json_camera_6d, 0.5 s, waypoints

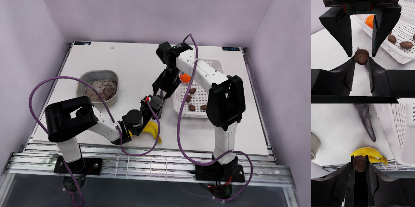R 20 -35 823, -20 49 85, 83 55 -13, 42. L 8 -15 831, 53 -72 45, 83 55 -9, 30. Camera 821, -1 -52 -85
{"right": {"position": [0.020, -0.035, 0.823], "rotation": [0.525, -0.676, 0.517, 0.827, 0.547, -0.125], "gripper": 0.042}, "left": {"position": [0.008, -0.015, 0.831], "rotation": [0.179, -0.422, -0.889, 0.832, 0.547, -0.092], "gripper": 0.030}}

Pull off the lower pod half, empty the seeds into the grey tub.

{"right": {"position": [0.019, -0.037, 0.822], "rotation": [0.520, -0.676, 0.522, 0.830, 0.545, -0.120], "gripper": 0.042}, "left": {"position": [0.007, -0.013, 0.832], "rotation": [0.181, -0.426, -0.886, 0.832, 0.546, -0.093], "gripper": 0.027}}
